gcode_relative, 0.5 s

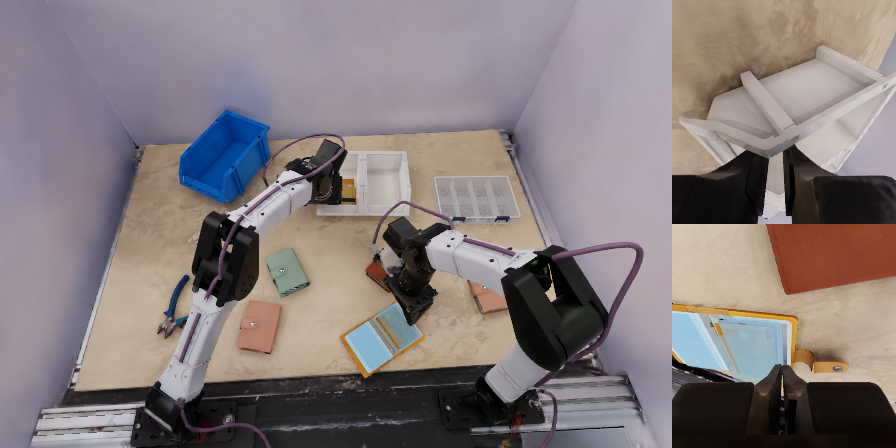R 187 -169 24, -10 13 -99, 49 -85 -17, 0. L 523 -22 51, 52 -5 -85, 85 -8 52, 12. Camera -90 3 864, 54 -2 -84, -5 -100 -1

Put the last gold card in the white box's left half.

T2 G91 G1 X-3.3 Y2.5 Z40.1 A0.0 B-3.3 C0.7 S12.1
